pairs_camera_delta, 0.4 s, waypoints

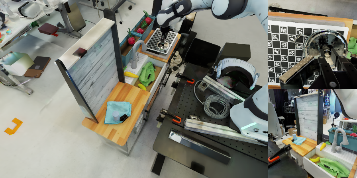R 230 -359 1164, 4 58 81, -35 77 -53, 17. Camera 854, 0 -56 -83

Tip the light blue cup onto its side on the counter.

position x=+1 y=-2 z=+1 rotation rx=+0.0 ry=+0.1 rz=+0.0 grip=+21
